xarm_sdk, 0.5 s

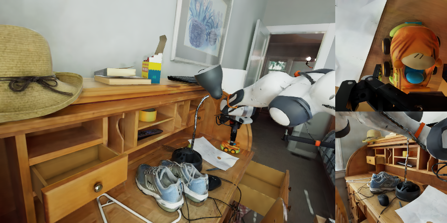R 495 -610 235, 2 -9 -100, 20 -98 10, 89. Camera 354 465 669, 50 -82 -27, -83 -54 11
arm.set_servo_cartesian([495.5, -610.2, 234.7, 174.5, 0.0, 11.6])
arm.set_gripper_position(849)

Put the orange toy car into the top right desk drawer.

arm.set_servo_cartesian([498.8, -622.6, 205.6, 173.5, 0.1, 11.9])
arm.set_gripper_position(844)
